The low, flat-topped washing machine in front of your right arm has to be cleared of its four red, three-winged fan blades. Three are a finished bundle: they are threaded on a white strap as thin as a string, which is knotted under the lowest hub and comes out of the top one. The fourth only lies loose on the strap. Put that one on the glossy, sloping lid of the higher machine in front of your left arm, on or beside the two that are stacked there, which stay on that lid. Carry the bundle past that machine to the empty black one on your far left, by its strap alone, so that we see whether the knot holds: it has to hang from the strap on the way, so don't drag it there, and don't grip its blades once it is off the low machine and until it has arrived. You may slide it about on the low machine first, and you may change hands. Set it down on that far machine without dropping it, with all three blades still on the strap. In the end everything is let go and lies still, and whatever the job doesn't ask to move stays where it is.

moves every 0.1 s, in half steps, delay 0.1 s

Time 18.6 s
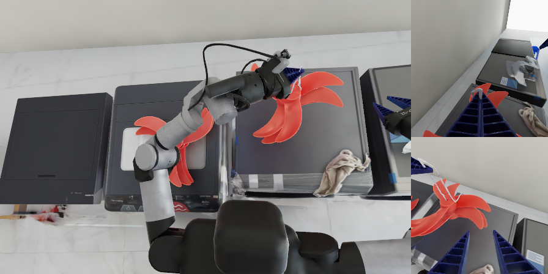C573 R597672319470557576593500537040e617675224 L547669347590521539540500408003e435679287

R519506489 L377394530509488483498
R508508497 L367408532510488481498e427510486
R502508500 L361442531509486483498e419528482
R502508500e501494490 L359462529509484483498
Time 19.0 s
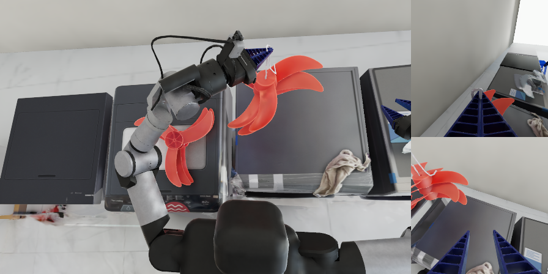C573 R600671317469557576593500537040e617677224 L522650354588508547547500412003e420678283

R502508500e501494488 L358480525509482485498
R502504498 L356486521509482485498
L356490517509482487498
L354490514509480489498
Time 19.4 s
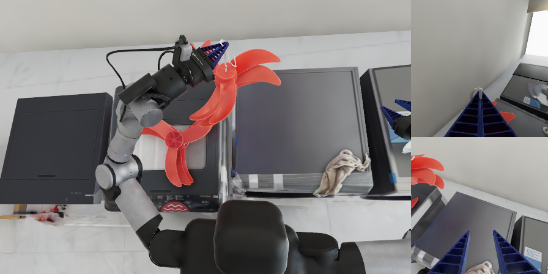C573 R600672317470558576593500537040e617676223 L492647359581497558558500419003e401684276

L355490511509478491498
L353490508509476491498e442530445
L353490506509476493498e448528444
L349490504508474495498
